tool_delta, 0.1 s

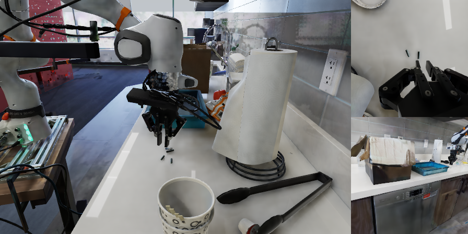R -37 327 576, -4 100 -2, -93 -3 37, 21. Camera 380, 0 39 92, 100 0 0

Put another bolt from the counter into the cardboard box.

R492495505503496499499
